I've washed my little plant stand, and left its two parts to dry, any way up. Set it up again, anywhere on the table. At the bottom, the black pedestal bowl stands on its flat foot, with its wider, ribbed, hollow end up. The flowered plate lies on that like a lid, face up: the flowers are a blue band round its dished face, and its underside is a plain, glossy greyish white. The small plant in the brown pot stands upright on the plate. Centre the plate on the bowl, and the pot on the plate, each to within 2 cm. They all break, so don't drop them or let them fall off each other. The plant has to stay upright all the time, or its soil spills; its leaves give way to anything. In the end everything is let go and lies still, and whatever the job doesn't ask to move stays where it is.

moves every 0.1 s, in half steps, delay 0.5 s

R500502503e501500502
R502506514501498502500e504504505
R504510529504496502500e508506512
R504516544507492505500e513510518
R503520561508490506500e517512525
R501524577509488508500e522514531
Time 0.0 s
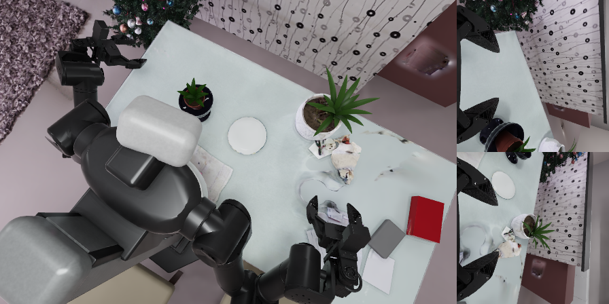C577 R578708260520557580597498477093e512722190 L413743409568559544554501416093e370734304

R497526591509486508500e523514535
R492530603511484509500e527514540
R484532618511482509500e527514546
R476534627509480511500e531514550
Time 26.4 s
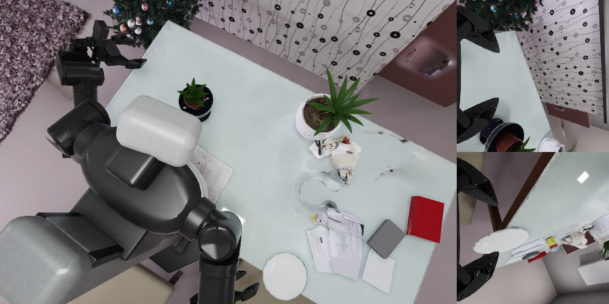C577 R527796183587534536544413478093e485690164 L413743409568559544554501416092e370734304

R499498490495502494500e491508508
R502498493
R503500495
hold
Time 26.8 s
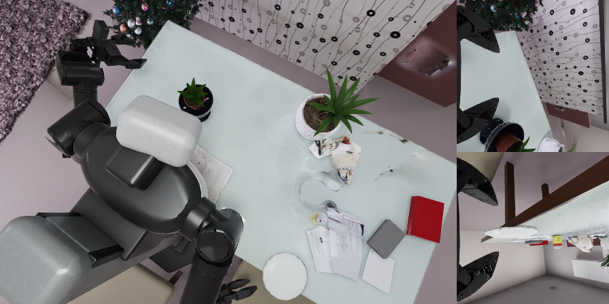C577 R528797177594520527522402499093e471698171 L413743409568559544554501416092e370734304

hold
hold
hold
hold
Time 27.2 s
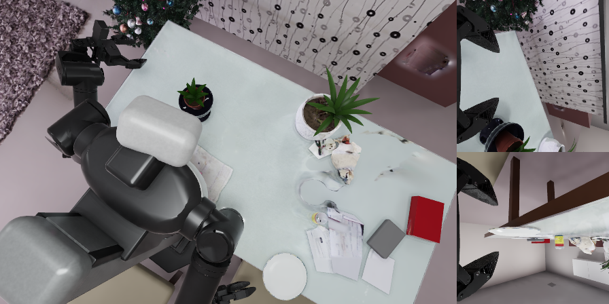C577 R527797175596517524517401504093e468701173 L413743409568559544554501416092e370734304

hold
R511502504500500500465
R524504506500500500465
R525502507500500500471
R527500506500500500464
R525502504500500500475
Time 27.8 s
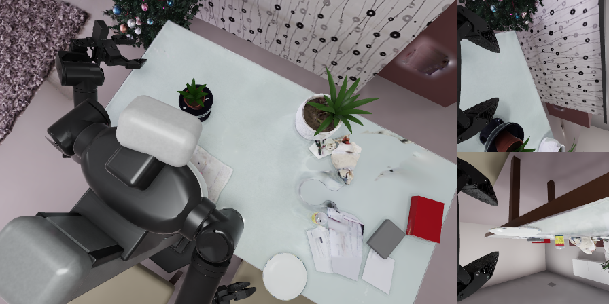C577 R528797175596517523516401504093e468701173 L413743409568559544554501416092e370734304

R524500503499500498483
R517500504500500500494
R518500505e517500493
R520498504e520500493
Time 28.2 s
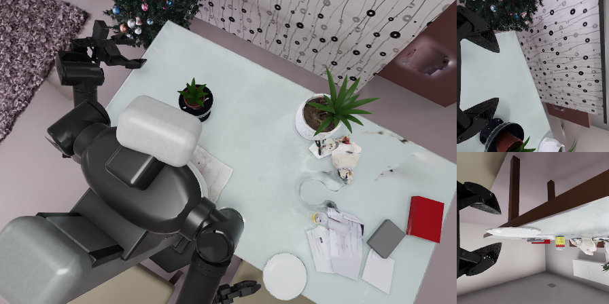C577 R531798176596517523517402504061e469701173 L413743409568559544554501416092e370734304

R515500508
R510502505
R510500502
R511500504
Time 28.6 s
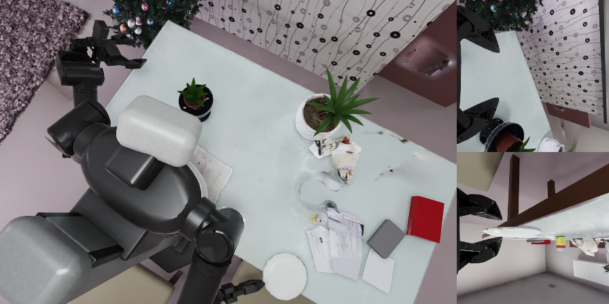C577 R534798177596518523517402504037e470701173 L413743409568559544554501416092e370734304

R513498502
R507498499499500498464
R504498499499500498464
R502500499500500500475
